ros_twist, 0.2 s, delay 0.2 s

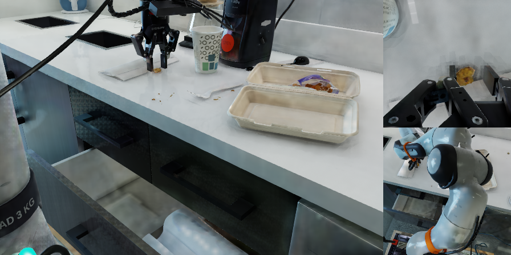R 551 310 20, -2 -1 -100, -99 17 2, 41. Camera -73 -385 309, 66 60 -46, 67 -74 0

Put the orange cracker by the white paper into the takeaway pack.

twist: {linear: {x: -0.001, y: -0.001, z: -0.002}, angular: {x: 0.00, y: 0.00, z: 0.00}}
gripper: {position: 0.042}
